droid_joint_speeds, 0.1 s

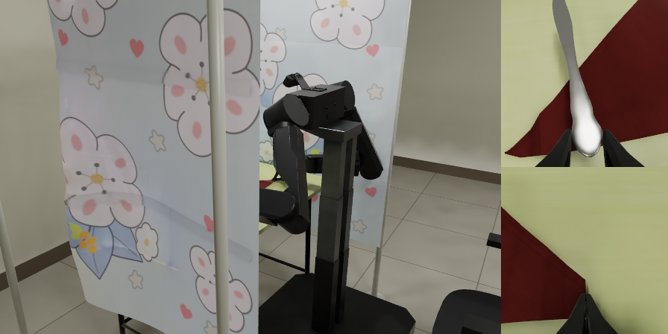R joints 19 25 22 -116 -14 -29 40, 306 -221 14, 76 1 -65, 1 -100 1, 1. L joints -37 -40 19 115 42 -8 -31, 281 385 85, 78 -15 -61, -19 -98 0, 25. Camera -757 1456 795, 55 -76 -34, -81 -59 0

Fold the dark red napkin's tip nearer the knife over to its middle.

[0.00, -0.04, 0.05, -0.01, 0.09, -0.01, 0.04, 1.00, 0.00, 0.00, 0.00, 0.00, 0.00, 0.00, 0.00, 1.00]
